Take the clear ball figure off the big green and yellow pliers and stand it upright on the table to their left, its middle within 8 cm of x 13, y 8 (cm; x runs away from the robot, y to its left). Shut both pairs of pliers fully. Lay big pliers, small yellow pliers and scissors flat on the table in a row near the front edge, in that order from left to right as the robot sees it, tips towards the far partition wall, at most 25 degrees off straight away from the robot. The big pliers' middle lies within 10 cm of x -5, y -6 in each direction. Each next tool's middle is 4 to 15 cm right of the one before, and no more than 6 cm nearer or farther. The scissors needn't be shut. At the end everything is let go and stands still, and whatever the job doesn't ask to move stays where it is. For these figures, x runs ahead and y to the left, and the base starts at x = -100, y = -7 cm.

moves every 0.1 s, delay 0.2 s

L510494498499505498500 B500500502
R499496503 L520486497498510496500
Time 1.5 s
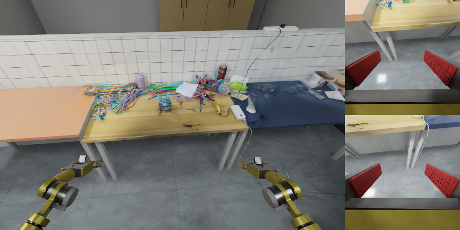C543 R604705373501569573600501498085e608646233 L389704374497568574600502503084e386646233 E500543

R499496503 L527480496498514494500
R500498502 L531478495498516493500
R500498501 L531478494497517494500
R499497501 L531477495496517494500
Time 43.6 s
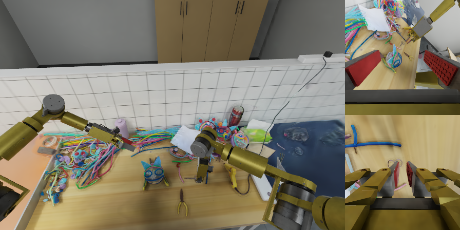C542 R535709351500600499483499401014e588616298 L456658365581559497537446424084e366607294 E500543

R500500500500500500505
hold
R500500500500500500505
R500500500500500500505
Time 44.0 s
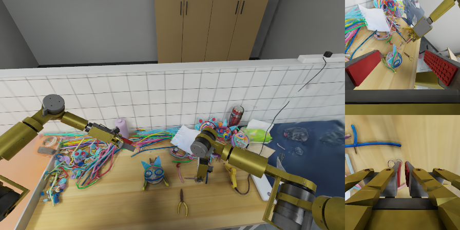C542 R535709351500600499483499401006e588616298 L456658365581559497537446424084e366607294 E500543

hold
R500500500500500500505
R500500500500500500505
hold
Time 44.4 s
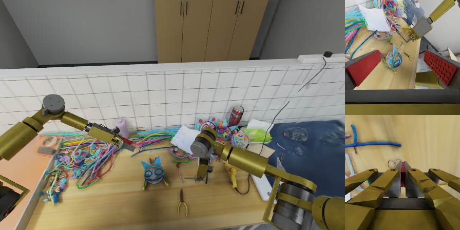C542 R535709351500600499483499401000e588616298 L456658365581559497537446424084e366607294 E500543

R501502504500500500540
R501504507500500500540
R501503506500500500540
R499503505500500500529
R500505504500500500515
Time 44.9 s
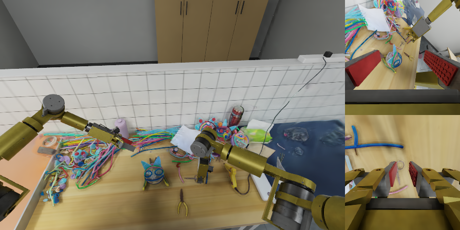C542 R536711352501600499483499401033e587615298 L456658365581559497537446424084e366607294 E500543

R500505504500500500508
R500505504
R500503503
R500503503
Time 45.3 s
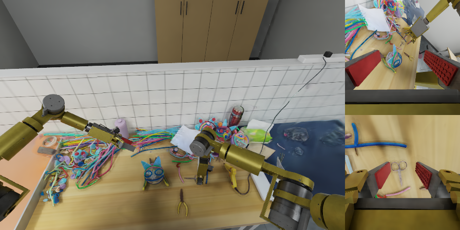C542 R536713354501600499483499401054e585614299 L456658365581559497537446424084e366607294 E500543

R500504502
R500503502
R500503502
R500503502
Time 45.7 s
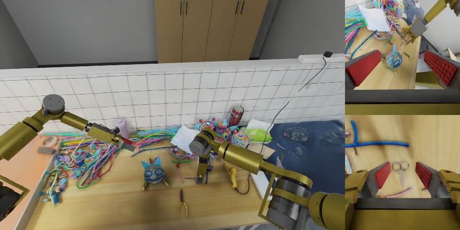C542 R536715355501600499483499401054e584613300 L456658365581559497537446424084e366607294 E500543

R500502501
R500502501
R499502501
R499502501
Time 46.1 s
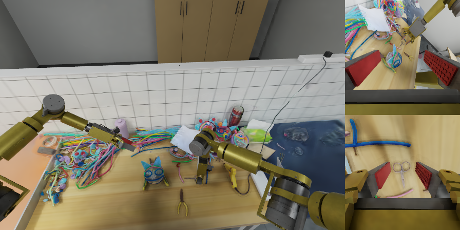C542 R536716356501600499483499401054e583612300 L456658365581559497537446424084e366607294 E500543

hold
R500501500
R500502501
R500502501
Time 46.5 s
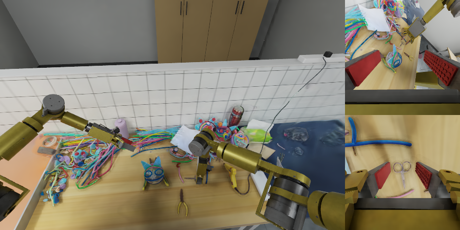C542 R536717356501600499483499401054e582612300 L456658365581559497537446424084e366607294 E500543

R500502500
R500502500
R500502500
R500503500
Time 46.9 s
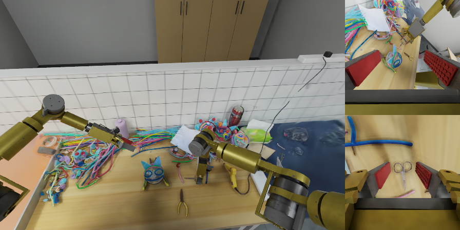C542 R536717356501600499483499401054e582611300 L456658365581559497537446424084e366607294 E500543

R500502500
hold
hold
hold
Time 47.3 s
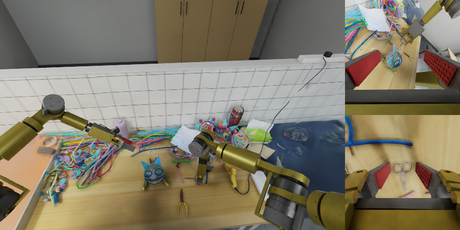C542 R536718356501600499483499401054e582611300 L456658365581559497537446424084e366607294 E500543

hold
R499501501500498500500
R498501501500496500500
R498501500500496500500
R498501500
R499501501500497500500
R499501501501496500500
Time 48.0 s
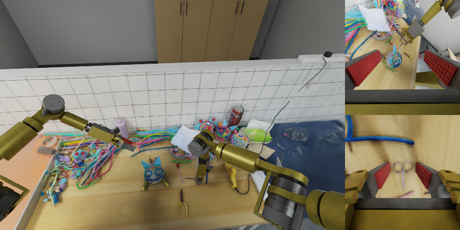C542 R535719357500600499487499401054e581611300 L456658365581559497537446424084e366607294 E500543

R498501501501496499500
hold
R501502500
R500502500
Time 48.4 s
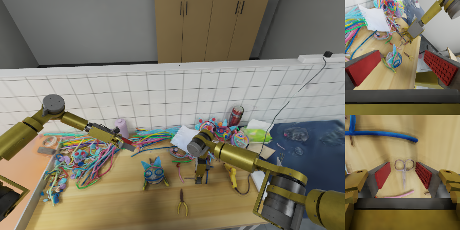C542 R535719357501600500492500400054e580610301 L456658365581559497537446424084e366607294 E500543

hold
R500501500
R500502500
R500502500
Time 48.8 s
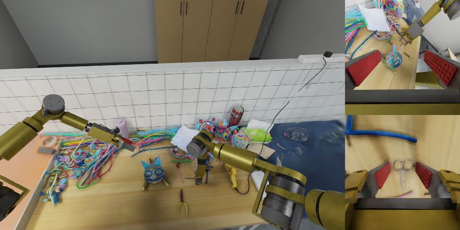C542 R534720357501600500493500400054e579610301 L456658365581559497537446424084e366607294 E500543

R500502500
R500502500
R500502500
R500500500
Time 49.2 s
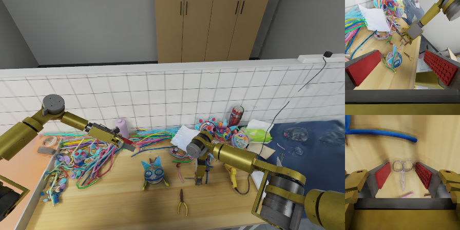C542 R534721357501600500493500400054e579610301 L456658365581559497537446424084e366607294 E500543

R500500500
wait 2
R500500500500500500495
R500500500500500500495
hold
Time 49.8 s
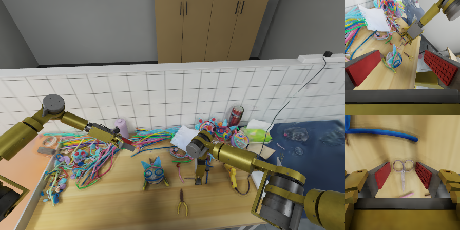C542 R534721357501600500493500400054e578609301 L456658365581559497537446424084e366607294 E500543

hold
hold
hold
hold
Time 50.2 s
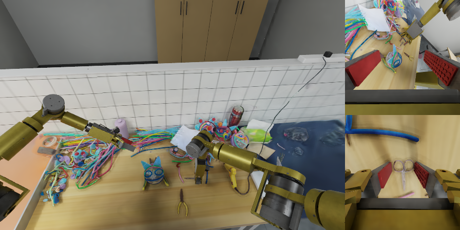C542 R534720358501600500493500400049e578609301 L456658365581559497537446424084e366607294 E500543

hold
hold
hold
hold
R500501500
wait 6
R500501500502500500500
hold
R501502499
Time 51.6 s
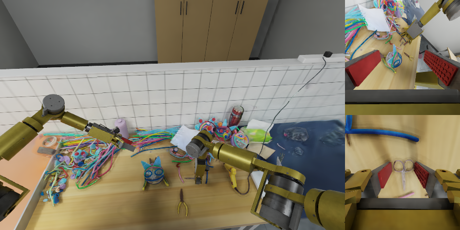C542 R534720358501600501493501400049e578609301 L456658365581559497537446424084e366607294 E500543

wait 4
R501500500
R501500499499500500500
R500500499499500500495
R500499500499500500495
